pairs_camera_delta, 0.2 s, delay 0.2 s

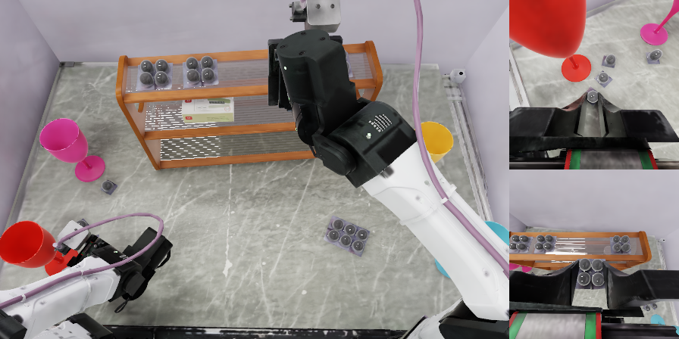R 65 -155 607, -7 -68 73, 100 -7 4, 50. L -351 196 823, -77 -19 61, 50 -77 39, 23. Camera 852, -1 -44 -90

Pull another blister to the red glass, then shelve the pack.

R: position x=-5 y=-69 z=+69 rotation rx=-0.2 ry=+0.5 rz=-1.2 grip=-6 | L: grip=-5
